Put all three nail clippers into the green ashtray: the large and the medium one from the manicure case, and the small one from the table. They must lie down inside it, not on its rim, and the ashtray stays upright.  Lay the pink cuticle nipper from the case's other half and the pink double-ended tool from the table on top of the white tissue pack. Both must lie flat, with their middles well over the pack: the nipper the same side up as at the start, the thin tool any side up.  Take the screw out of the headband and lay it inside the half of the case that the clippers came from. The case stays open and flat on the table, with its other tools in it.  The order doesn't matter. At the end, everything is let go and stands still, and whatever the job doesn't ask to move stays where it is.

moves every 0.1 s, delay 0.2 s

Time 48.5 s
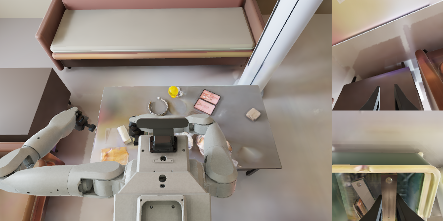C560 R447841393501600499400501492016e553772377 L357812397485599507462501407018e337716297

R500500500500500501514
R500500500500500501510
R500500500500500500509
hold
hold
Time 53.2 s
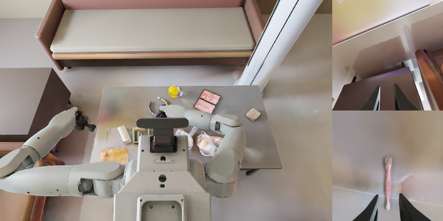C560 R492842415500600500400500504025e590767372 L357812397485599507462501407018e337716297

R500507499
R501506500
R501506499
R500507499
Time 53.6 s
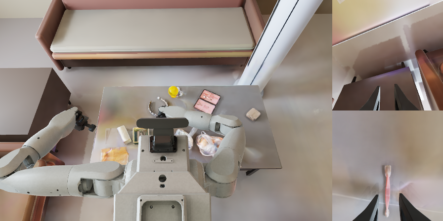C560 R492844413499600500400499503025e590768371 L357812397485599507462501407018e337716297

R500507499
R500507499
R500508499
R500506500e497507496
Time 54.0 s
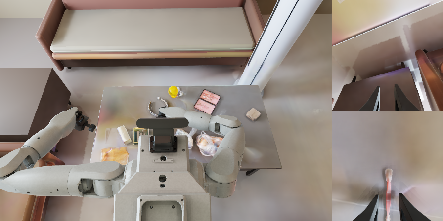C560 R492846413499600500400499503025e589769370 L357812397485599507462501407018e337716297

R500500500
R500500500
hold
hold
